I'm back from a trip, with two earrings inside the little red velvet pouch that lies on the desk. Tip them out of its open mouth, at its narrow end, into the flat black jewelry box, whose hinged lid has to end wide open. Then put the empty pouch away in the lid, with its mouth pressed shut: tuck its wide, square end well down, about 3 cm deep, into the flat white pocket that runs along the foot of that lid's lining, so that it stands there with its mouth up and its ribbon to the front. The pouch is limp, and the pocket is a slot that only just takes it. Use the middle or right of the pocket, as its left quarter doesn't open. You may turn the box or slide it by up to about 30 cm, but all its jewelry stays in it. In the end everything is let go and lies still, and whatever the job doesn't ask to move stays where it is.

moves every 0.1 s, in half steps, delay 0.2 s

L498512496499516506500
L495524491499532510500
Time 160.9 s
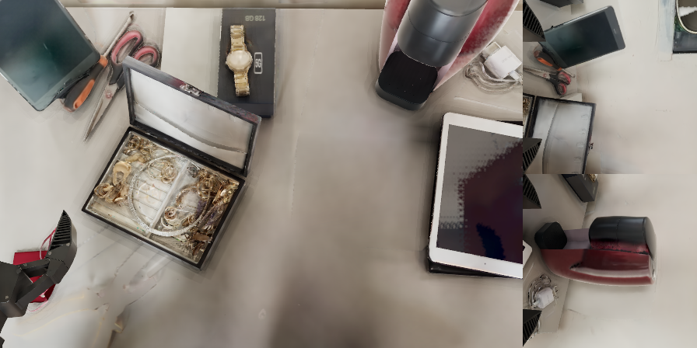C573 R592680315468527591594499533094e594703191 L431681305524524594597498476094e442704181

L485538489495536512500
L483538488497536512500e424454477
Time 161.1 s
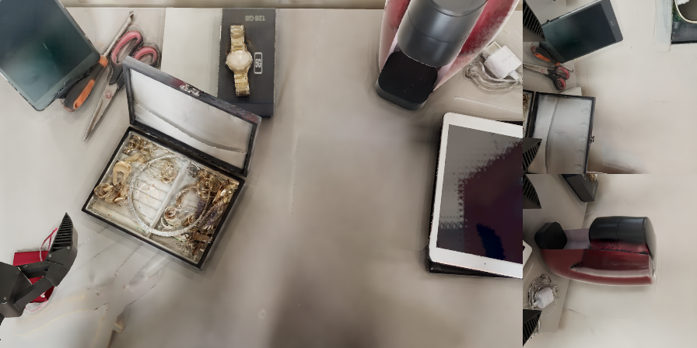C573 R592680315468527591594499533094e594703191 L432682305534525591593501464094e437701179

L485536489499536514500e429456487
L487540487497538512500
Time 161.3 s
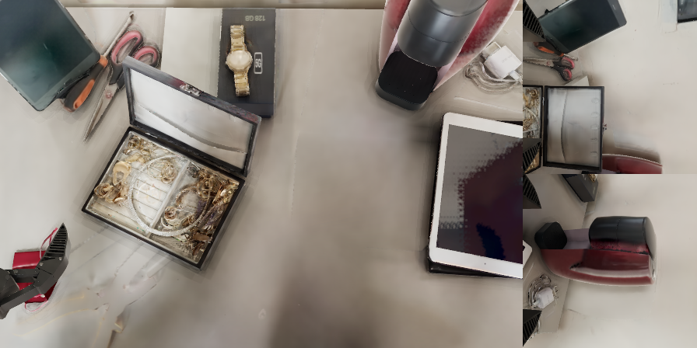C573 R592680315468527591594499533094e594703191 L431684304543526587589504455094e432698178

L489536489499538512500
L487534491501536512500
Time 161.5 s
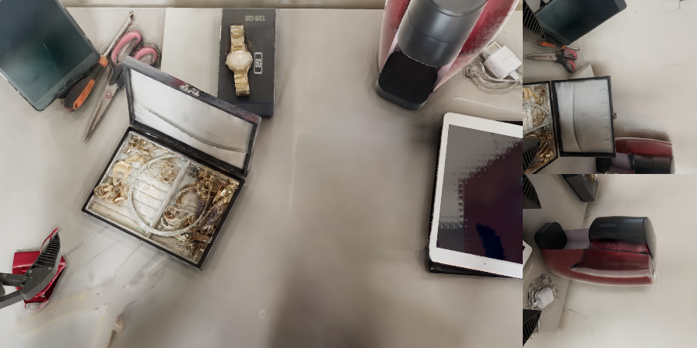C573 R592680315468527591594499533094e594703191 L430687302553529580582509443094e425694177

L489532491501536510500
L489532491503538510500
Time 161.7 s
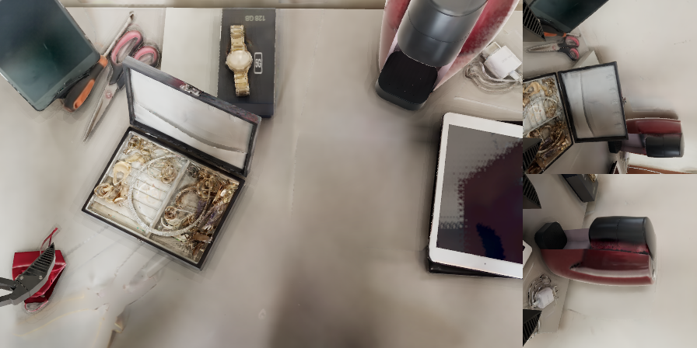C573 R592680315468527591594499533094e594703191 L429691301562531572572512432094e420692179

L490520497531536533500
L494508503533520529500
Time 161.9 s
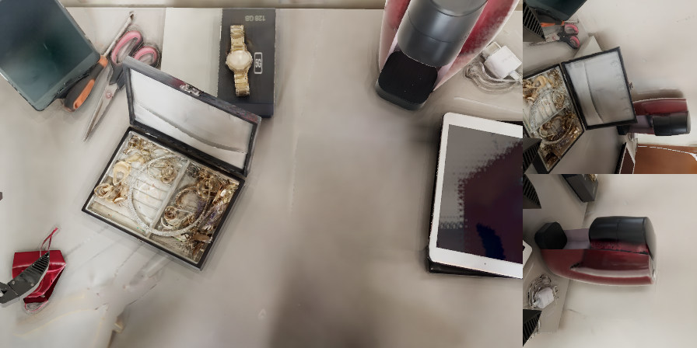C573 R592680315468527591594499533094e594703191 L429694300571533563562515423094e415691182

L502504502549522537500
L500500500566530550500
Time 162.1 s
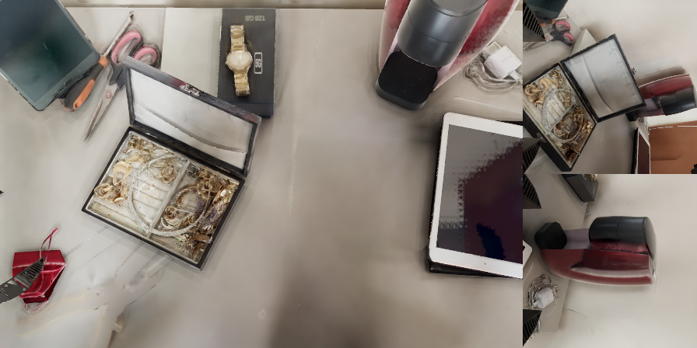C573 R592680315468527591594499533094e594703191 L428695300573535559550532419094e413691185

L500504502549522537500
L498502504553524541500
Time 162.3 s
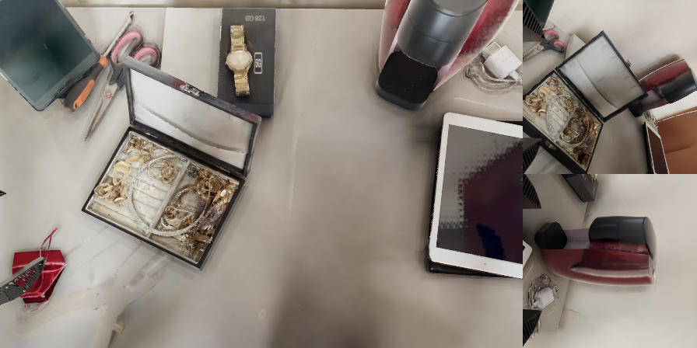C573 R592680315468527591594499533094e594703191 L428695299573534559536553424094e414693187

L500500502567532554500
L496500504547522536500
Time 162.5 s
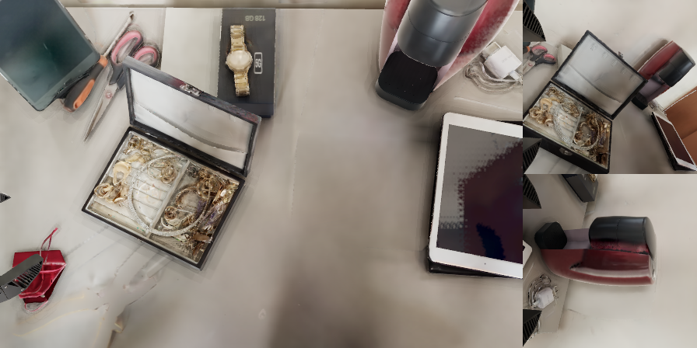C573 R592680315468527591594499533094e594703191 L428695299574534559516575436094e415695193

L495498506551522539500
L491520493534522545500
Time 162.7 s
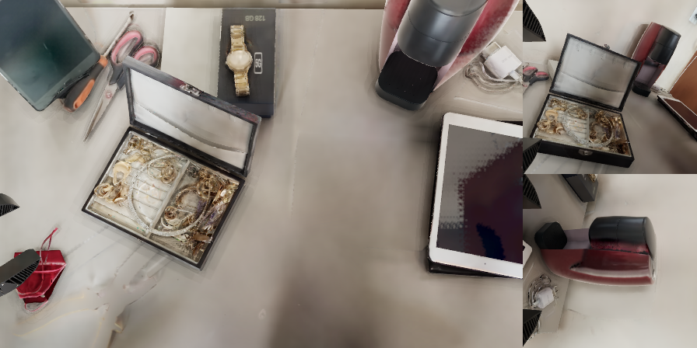C573 R592680315468527591594499533094e594703191 L428695299574534559498588452094e414696199

L479536488508514543500
L478542482496510540500
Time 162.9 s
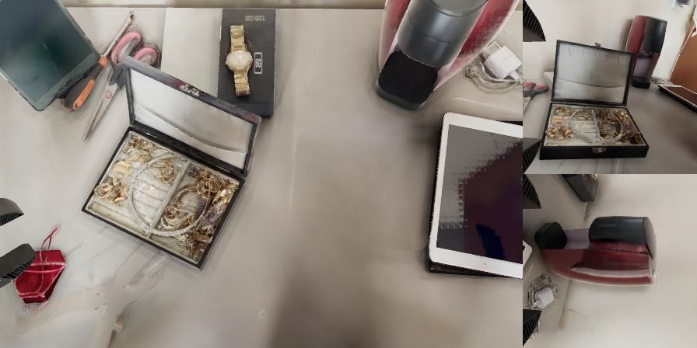C573 R592680315468527591594499533094e594703191 L428697299573537557480592466094e412695203

L480542482497510538500
L482542482495512538500
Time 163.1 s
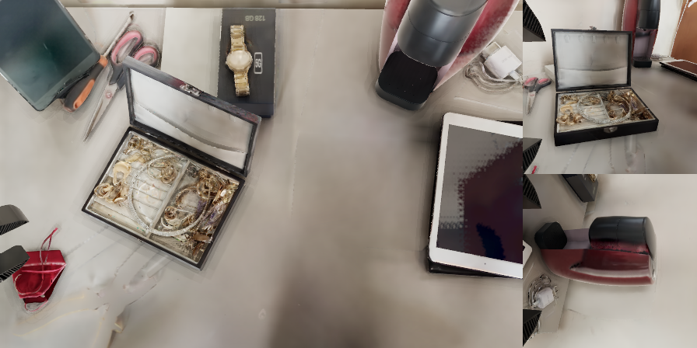C573 R592680315468527591594499533094e594703191 L426701297570546555469589466094e411694204

L482542482493514537500e468470499
L486540483493516537500e466466499
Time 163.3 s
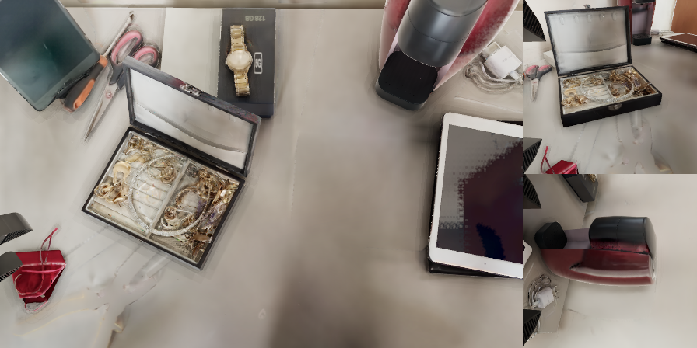C573 R592680315468527591594499533094e594703191 L423706295563558551453581466094e408692204

L486540481493518537500
L490540483491518535500
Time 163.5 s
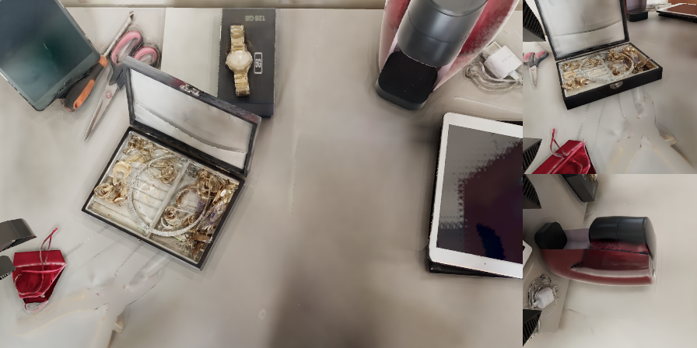C573 R592680315468527591594499533094e594703191 L421710293557568546440573467094e405689204

L487538487491518535500
L489534489491520535500e469464511
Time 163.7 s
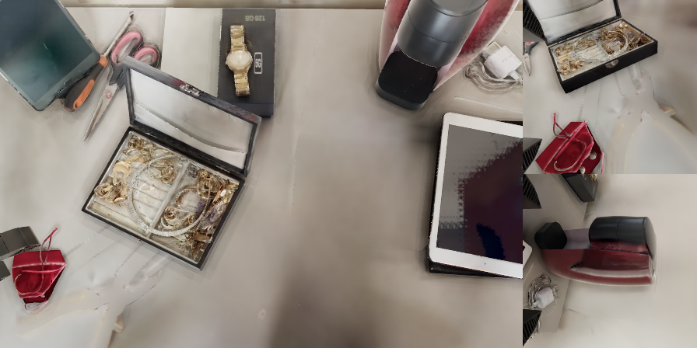C573 R592680315468527591594499533094e594703191 L420715291551576540429563468094e402686205

L491532489489522535500e467458511
L491532487487522535500
